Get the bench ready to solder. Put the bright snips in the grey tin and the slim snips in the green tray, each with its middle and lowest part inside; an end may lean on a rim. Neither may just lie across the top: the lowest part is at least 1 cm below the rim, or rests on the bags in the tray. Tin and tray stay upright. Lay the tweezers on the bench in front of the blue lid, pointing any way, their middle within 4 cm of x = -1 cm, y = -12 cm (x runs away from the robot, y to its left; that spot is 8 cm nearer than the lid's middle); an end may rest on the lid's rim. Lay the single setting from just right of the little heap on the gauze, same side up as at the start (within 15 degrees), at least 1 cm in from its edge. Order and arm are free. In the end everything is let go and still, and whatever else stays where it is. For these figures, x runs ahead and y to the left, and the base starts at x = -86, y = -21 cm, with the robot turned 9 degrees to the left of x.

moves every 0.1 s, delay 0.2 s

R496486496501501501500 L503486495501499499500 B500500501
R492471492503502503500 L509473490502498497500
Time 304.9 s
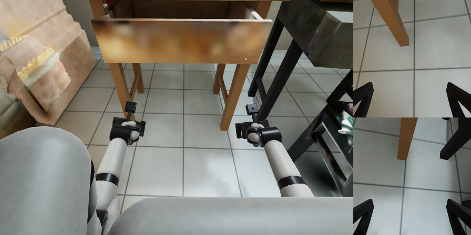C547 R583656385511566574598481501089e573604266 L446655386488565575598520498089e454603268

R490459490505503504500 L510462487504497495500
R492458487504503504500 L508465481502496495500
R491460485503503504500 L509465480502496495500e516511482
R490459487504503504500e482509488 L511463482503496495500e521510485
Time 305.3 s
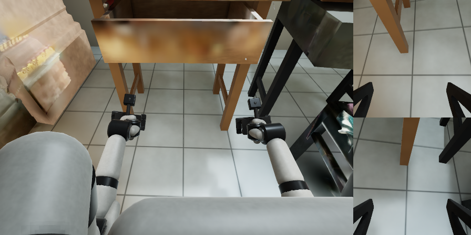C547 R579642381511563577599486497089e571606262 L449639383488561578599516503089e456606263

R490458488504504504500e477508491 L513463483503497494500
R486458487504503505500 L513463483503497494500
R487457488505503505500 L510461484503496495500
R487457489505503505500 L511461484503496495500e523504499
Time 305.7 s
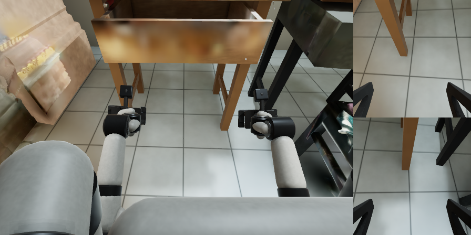C547 R575622374513559580599491490089e565609258 L453620376487557581599510509089e462609259

R487457490504503505500 L511460486503497494500e525503503
R485455491504502505500e477501509 L513460488503497494500
R485454494504501504500e489498514 L514458491502499495500
R486452496504500503500 L512456492502500497500
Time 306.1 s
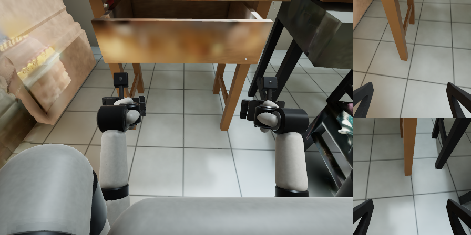C547 R572608369515557581599496485089e561609258 L455606371486554583599504514089e466609259

R489451502502497501500 L510452500501502498500
R498466499501498499500 L503469499
R499479500 L502482498501500500500
R494475500500498501500 L505476499500501499500
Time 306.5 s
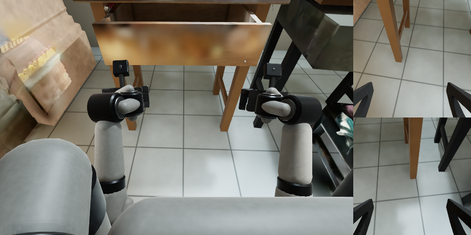C547 R569598368513555583599499485089e562609261 L459596370488553584599501514089e465608262

R493479498500498501500 L506482495499502500500
R491463504501497501500 L508468500499503499500
R492473499501498500500 L508474497501502499500
R491464503501497500500 L508468500500503499500
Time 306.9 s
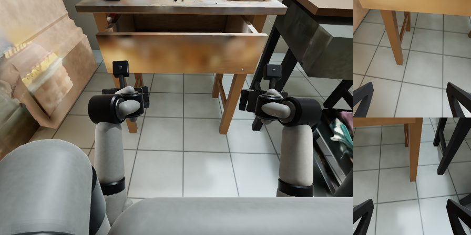C547 R568600367512555582599499486089e562609261 L459598369489554583599501513089e464608262

R493474499 L508475496500502500500
R493464502500497500500 L507469499499502500500
R493473500501498500500 L507474497
R490464503501497501500 L508468499499503499500
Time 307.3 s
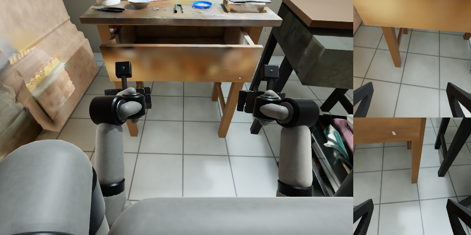C547 R566600367511556582599499488089e562609260 L461598369490553584599501511089e463608261

R493474499 L507474497500502499500
R493464503501497500500 L508469499499503499500
R493472501 L507475498500502500500
R491465503501497501500 L508469499499503499500
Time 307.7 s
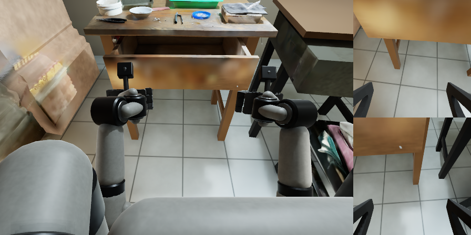C547 R565600367509555583599499490089e563609259 L463599369492553584600501509089e463608260

R493474500 L507475498500502499500
R491465503500497501500 L508469500499502499500
R492473500501497500500 L506475498500501500500
R491464503501497500500 L507469500499502500500
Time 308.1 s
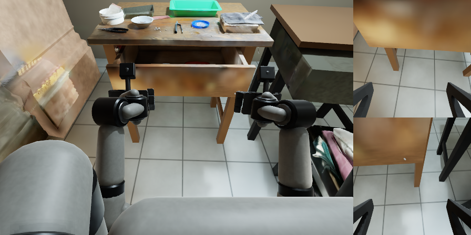C547 R563601367507555583600499492089e564609259 L464599369494553584600501507089e462608260

R492475500 L506475498
R491465503500497501500 L508469500499503499500
R493472502 L508475499
R491464504501497501500 L510468501500503499500
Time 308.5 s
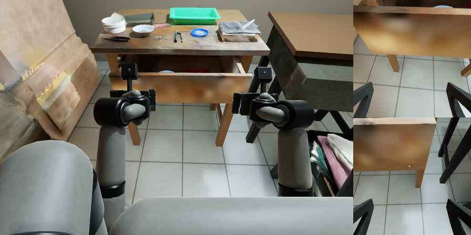C547 R561601367506555583600499494089e564609259 L465599369495554584600501506089e462608260

R492473502 L508476500
R490465504501497500500 L509467502
R487456506501496500500 L512458504500503499500
R486446510501496500500 L514448507501504499500
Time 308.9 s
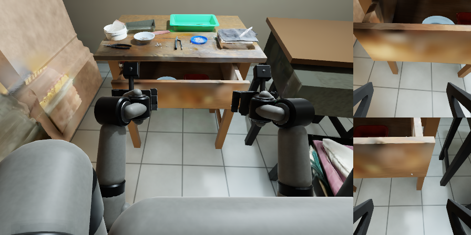C547 R559599368503555583600499497089e564607262 L468598369497554584600501503089e462607263

R487442512502496501500 L513445509501504499500
R486444513502496501500 L515447510500504499500
R486447515502496501500 L516448513502504499500
R486449516502497501500 L516451515502504499500
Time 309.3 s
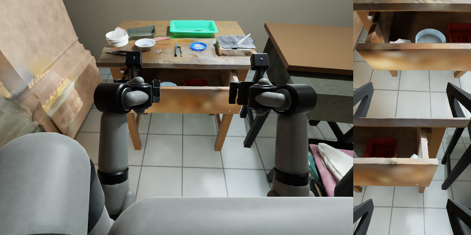C547 R555588371500555584600499500089e562605270 L471587372499554584600501500089e464604270

R487451517502497500500 L515455515500504499500
R487450516500497500500 L515453514499504499500
R485448517502495500500 L516449514502504499500
R488463510499497500500 L512466508498503500500
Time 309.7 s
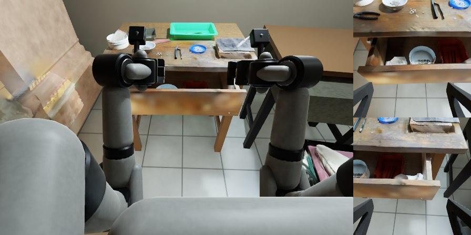C547 R552576377498552585600500503089e559600280 L475575378503551586600501496089e467599281

R489463509499497500500 L512466507497503500500
R487458512499497500500 L513460510498503500500
R489466510 L512468508
R493478504 L508481502
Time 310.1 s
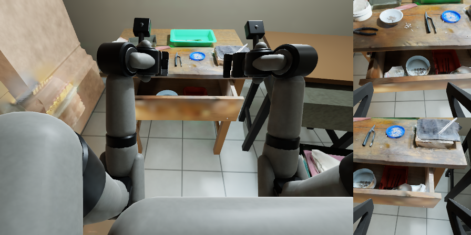C547 R548573382495552585600499506089e558598285 L479571383505551586600502493089e468598285

R496495501 L504496499
R497500501 L504502499
R497501501 L504504499
R497500501 L504504499
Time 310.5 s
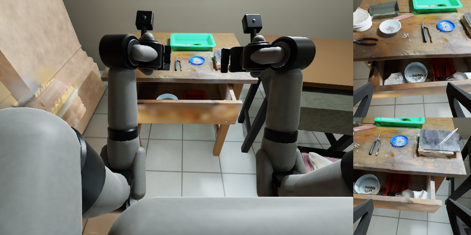C547 R547572382494552585600500507089e558596287 L479570383505550586600502493089e468595287

R498499501 L504502499
R499498500 L503500499
R499498500
R499498500
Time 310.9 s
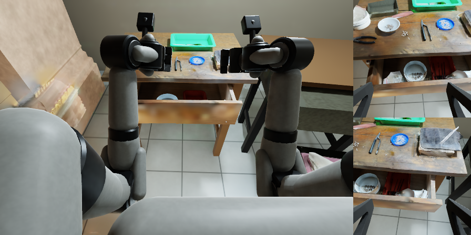C547 R547572383494552585600500507089e558596287 L480571383506551586600501492089e468595287

R499498500
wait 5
B504503498
B508507495
B511510493
B513513492
B514514492
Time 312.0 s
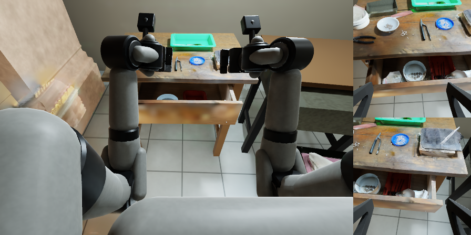C547 R546572383494552585600500508089e558596286 L480571383506551586600501492089e468595287

B514514492
B514513492
B514513492
B514513491
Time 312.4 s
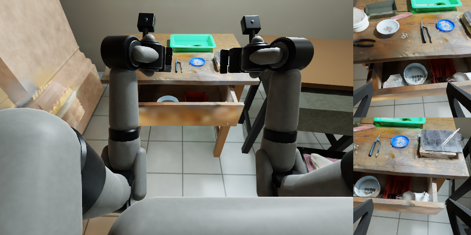C547 R546572383494552585600500508089e558596286 L480571383506551586600501492089e468595287

B514513491
B514514491
B514514492
B514514492
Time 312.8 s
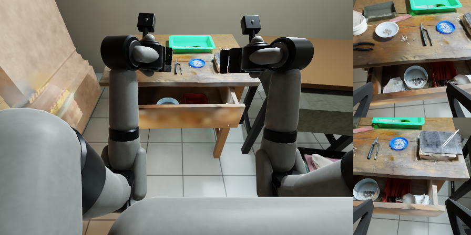C547 R546572383494552585600500508089e558596287 L480571383506551586600501492089e468595287

B514514492
B514513492
B514513491
B514513491
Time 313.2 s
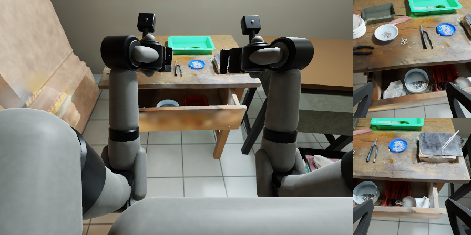C547 R546572383494552585600500508089e558596287 L480571383506551586600501492089e468595287

B513514491
B513514492
B513514492
B514514492
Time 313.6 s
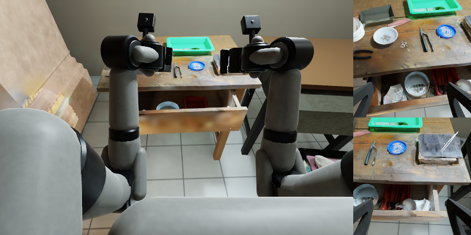C547 R546572383494552585600500508089e558596287 L480571383506551586600501492089e468595287

B514513492
B514513492
B514513491
B514514491
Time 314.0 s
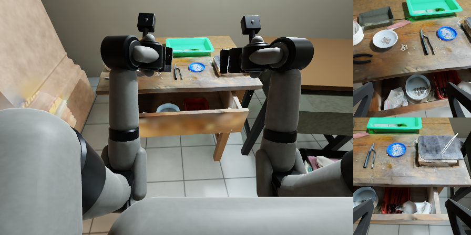C547 R546572383494552585600500508089e558596286 L480571383506551586600501492089e468595287

B514514491
B514514492
B514514492
B514513492
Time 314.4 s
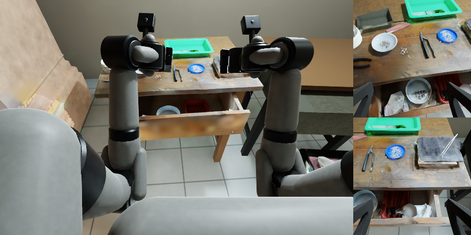C547 R546572383494552585600500508089e558596287 L480571383506551586600501492089e468595287

B514513492
B514513491
B514514491
B513514491
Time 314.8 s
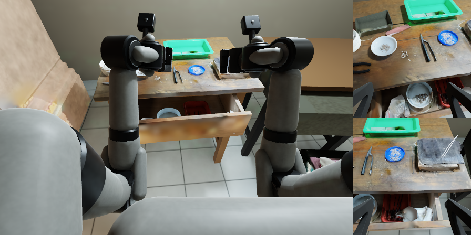C547 R546572383494552585600500508089e558596286 L480571383506551586600501492089e468595287

B513514492
B513514492
B514513492
B514513492
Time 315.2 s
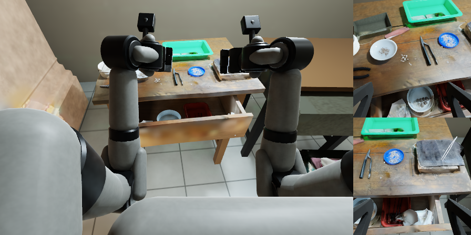C547 R546572383494552585600500508089e558596287 L480571383506551586600501492089e468595287

B514513492
B514514491
B514514491
B514514491
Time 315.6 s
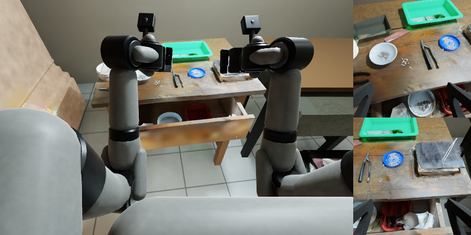C547 R546572383494552585600500508089e558596287 L480571383506551586600501492089e468595287

B514514492
B514514492
B513513492
B513513492
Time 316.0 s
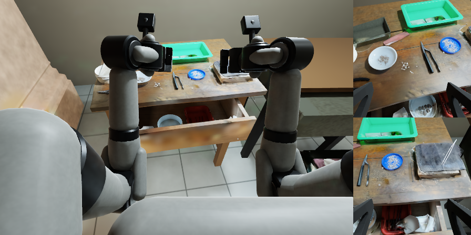C547 R546572383494552585600500508089e558596286 L480571383506551586600501492089e468595287

B513513492
B514513491
B514514491
B514514491
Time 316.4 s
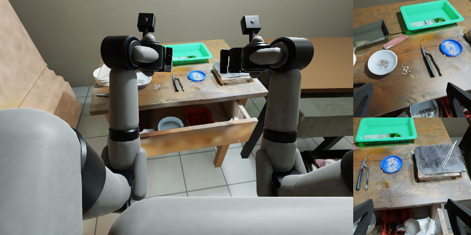C547 R546572383494552585600500508089e558596287 L480571383506551586600501492089e468595287

B514514491
B514514492
B514514492
B514514492
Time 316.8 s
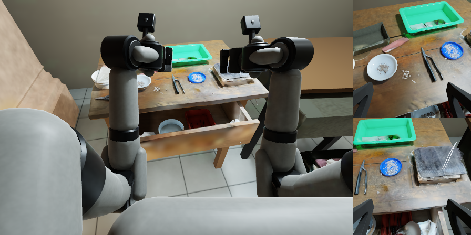C547 R546572383494552585600500508089e558596287 L480571383506551586600501492089e468595287

B514514492
B513513491
B513513491
B513513491
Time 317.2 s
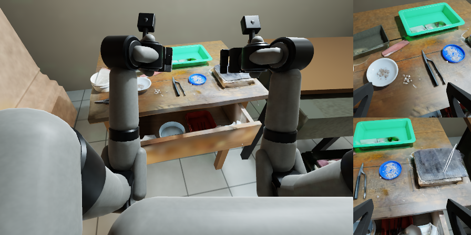C547 R546572383494552585600500508089e558596286 L480571383506551586600501492089e468595287

B514513492
B514514492
B514514492
B514514492
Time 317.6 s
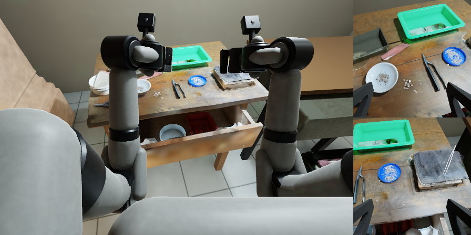C547 R546572383494552585600500508089e558596286 L480571383506551586600501492089e468595287

B514514491
B513514491
B513514491
B513513492
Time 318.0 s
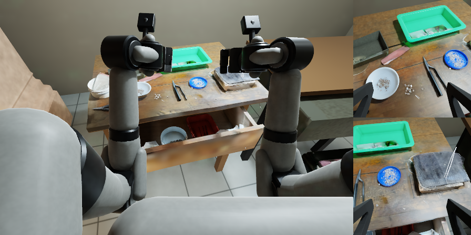C547 R546572383494552585600500508089e558596287 L480571383506551586600501492089e468595287

B514513492
B514513492
B514514492
B514514491
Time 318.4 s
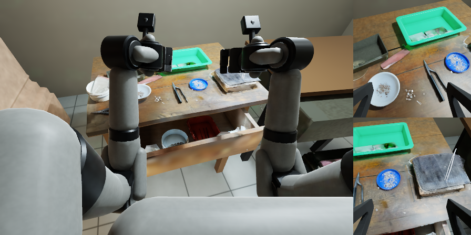C547 R546572383494552585600500508089e558596286 L480571383506551586600501492089e468595287

B514514491
B513514491
B513514492
B513513492
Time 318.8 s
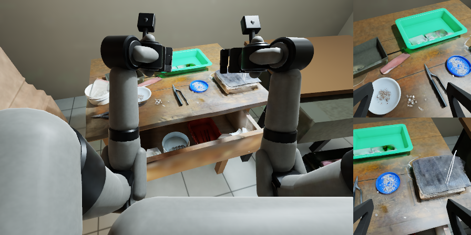C547 R546572383494552585600500508089e558596286 L480571383506551586600501492089e468595287

B514513492
B514513492
B514514492
B514514491
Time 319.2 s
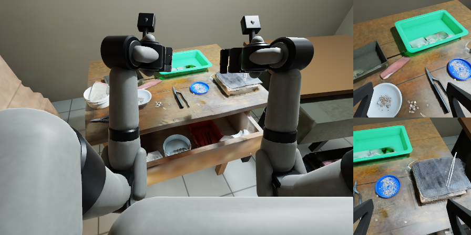C547 R546572383494552585600500508089e558596286 L480571383506551586600501492089e468595287

B513514491
B513514491
B513514492
B513513492
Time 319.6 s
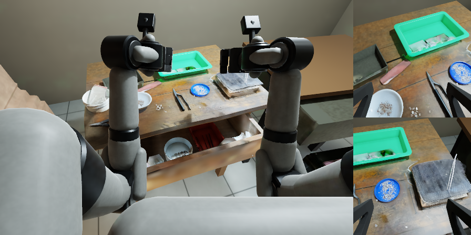C547 R546572383494552585600500508089e558596287 L480571383506551586600501492089e468595287

B514513492
B510510494
B507507497
B503504499
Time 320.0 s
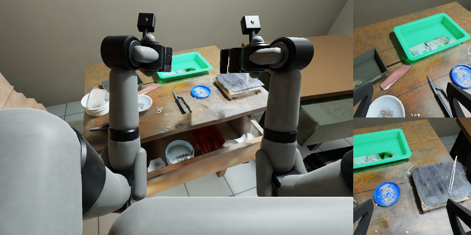C547 R546572383494552585600500508089e558596286 L480571383506551586600501492089e469595286

hold
hold
hold
R496503499498499500460 L495504496497504502481
R491507499497498500460 L490509492495508503481
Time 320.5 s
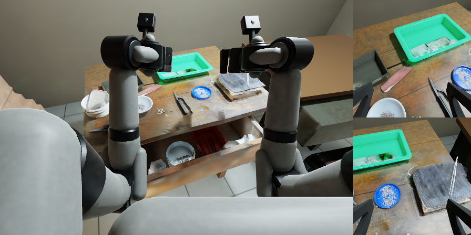C547 R546573382494552585600500508082e557595286 L481572383508552585600501490084e464594286

R485511498494497499460 L481513488492511506490
R483514497494497498468 L480515486491514508500
R481515496493496498483e494492496 L479514486491515509500e439471486
R481516496493496499495 L478514486491515509500
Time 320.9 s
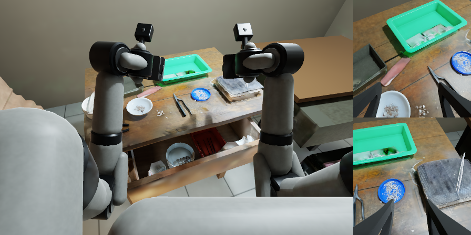C547 R541580382491558581599499512026e557597285 L477581379518560578597504475068e452593283

R481519496492497499500 L478515487491515509500
R480518495491497498500 L476515486491514509500
R480516495492496498500 L477513486491515509500
R480515495492496498500 L480514484490516508500
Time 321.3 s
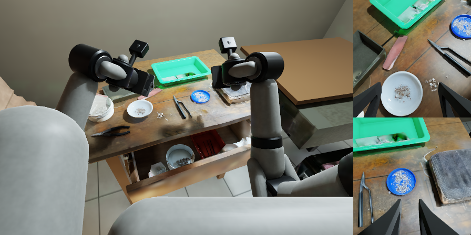C547 R533591380489565575599498517021e555598284 L469592373526572565588510454068e429582276

R480516496492496498500 L478514486491515509500e462431487
R479517495491496498500 L476514485491514509500
R480515496492497499500 L475512486491514509500
R479515495492496499500 L475511487491515509500
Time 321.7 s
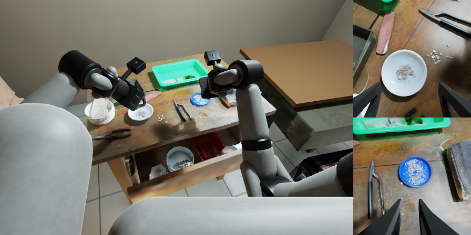C547 R524603379486574566597498523021e552598283 L462605365531584545572510431068e414562271

R479515495492496498500 L478511487492515508500
R479517495492496498500 L477511488492515508500
R480512496493496498500 L480511487492514507500
R484508498495497499500 L483506492494511506500
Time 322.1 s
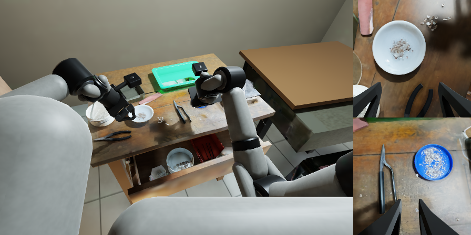C547 R516614377484581556596499529021e549598284 L454615359530592527554507416068e410551269

R487508498496498499500 L486506493495509505500
R492503499497499499500 L492503496497505503500
R493503499497498499500 L493502497498504503500
R494502499 L494502496498505502500
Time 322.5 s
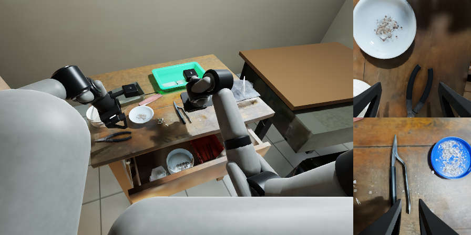C547 R511618376484584551595499531021e547596285 L450618357526595518545504411068e410547269

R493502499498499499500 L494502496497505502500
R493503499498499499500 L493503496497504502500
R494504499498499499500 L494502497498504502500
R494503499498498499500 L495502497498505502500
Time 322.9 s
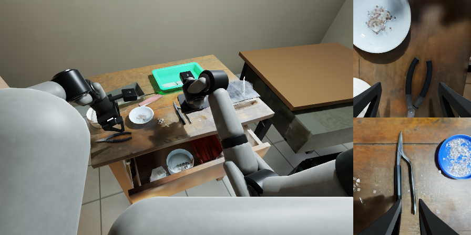C547 R509620375484586549595500533021e546596286 L448620355525596513539502408068e410547269

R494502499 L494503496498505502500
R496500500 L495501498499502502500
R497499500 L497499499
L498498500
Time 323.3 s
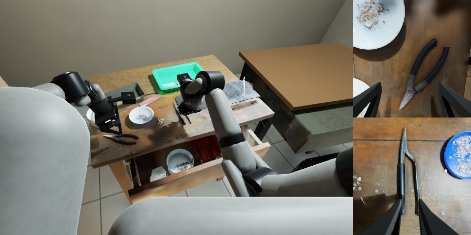C547 R508621375484587547594499534021e545595286 L447622354524597510535501406068e410546269

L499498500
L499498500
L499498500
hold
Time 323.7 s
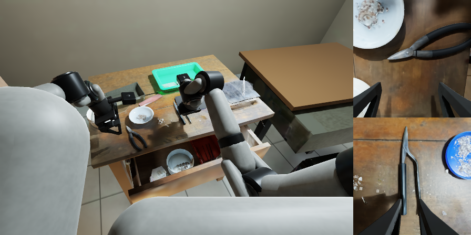C547 R508621375484587547594499534021e545595286 L447621354523597510535501406068e410546269

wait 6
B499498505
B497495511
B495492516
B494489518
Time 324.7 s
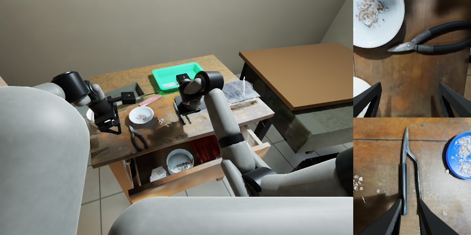C547 R508621375484587547594499534021e545595286 L446621354523597510535501406068e410546269

B493488519
B493488519
B493488519
B493488518
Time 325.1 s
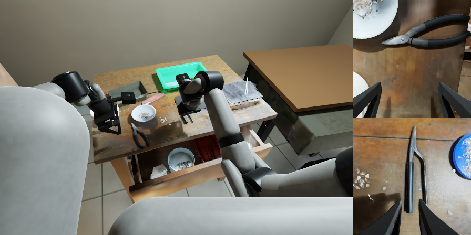C547 R508621375484587547594499534021e545595286 L446621354523597510535501406068e410546269

B493488518
B493488519
B493488519
B493488519
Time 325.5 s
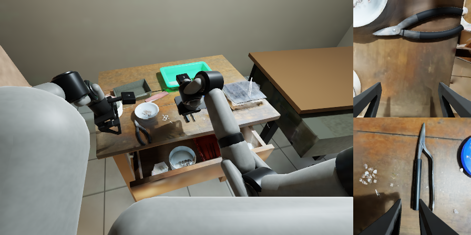C547 R508621375484587547594499534021e545595286 L446621354523597510535501406068e410546269

B493488519
B493488519
B493488518
B494488519
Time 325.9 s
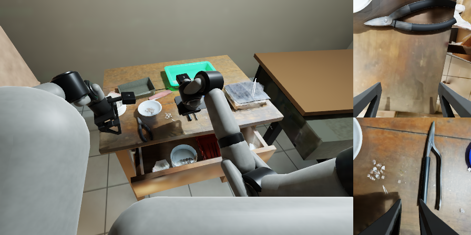C547 R508621375484587547594499534021e545595287 L446621354523597510535501406068e410546269

B494488518
B493488519
B493488519
B493488519
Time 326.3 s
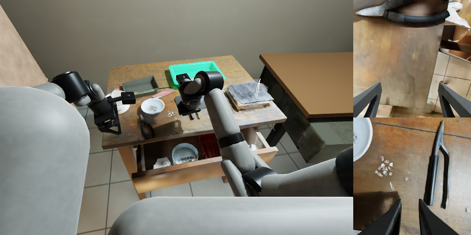C547 R508621375484587547594499534021e545595286 L446621354523597510535501406068e410546269

B493488519
B493488518
B493488519
B493488519
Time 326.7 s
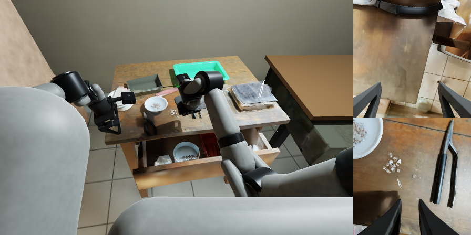C547 R508621375484587547594499534021e545595286 L446621354523597510535501406068e410546269

B493488519
B493488519
B493488518
B493488518
